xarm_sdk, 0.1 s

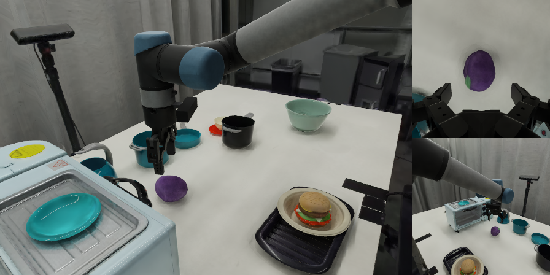R 731 27 115, -1 0 -100, -32 95 0, 85. Camera 334 492 491, 45 -76 -46, -87 -50 -3
arm.set_servo_cartesian([731.1, 27.1, 114.8, 179.8, -0.2, -161.0])
arm.set_gripper_position(848)

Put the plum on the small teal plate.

arm.set_servo_cartesian([728.9, 21.2, 65.1, 179.7, -0.4, -161.0])
arm.set_gripper_position(849)
